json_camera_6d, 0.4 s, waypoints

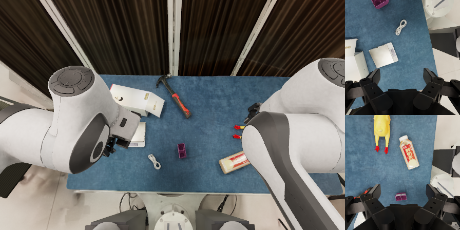R 240 65 574, -3 39 92, -1 92 -39, 85. L -175 72 597, -4 39 92, -33 86 -39, 80. Camera 856, 1 -40 -92
{"right": {"position": [0.240, 0.065, 0.574], "rotation": [0.999, 0.020, 0.028, -0.007, 0.920, -0.392], "gripper": 0.085}, "left": {"position": [-0.175, 0.072, 0.597], "rotation": [0.944, 0.317, -0.093, -0.327, 0.863, -0.385], "gripper": 0.080}}

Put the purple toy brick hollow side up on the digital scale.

{"right": {"position": [0.240, 0.065, 0.574], "rotation": [0.999, 0.020, 0.028, -0.007, 0.920, -0.392], "gripper": 0.085}, "left": {"position": [-0.076, 0.091, 0.653], "rotation": [0.738, 0.626, -0.254, -0.675, 0.668, -0.315], "gripper": 0.080}}
